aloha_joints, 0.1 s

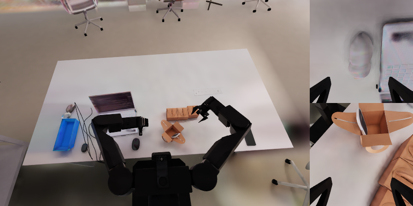R joints -90 48 113 -71 22 66 -68, 418 -316 206, -35 55 -76, 84 54 0, 83. L joints 82 -27 -114 99 -42 -61 16, 430 135 103, 18 0 -98, 1 100 0, 79. Camera 11 21 1311, 45 -1 -89, -6 -100 -2
[1.428, -0.475, -1.994, 1.728, -0.739, -1.058, 0.283, 0.79, -1.574, 0.846, 1.972, -1.245, 0.377, 1.145, -1.183, 0.83]

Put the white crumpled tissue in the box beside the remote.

[1.402, -0.468, -1.997, 1.704, -0.742, -1.040, 0.269, 0.80, -1.574, 0.846, 1.972, -1.245, 0.377, 1.145, -1.183, 0.84]
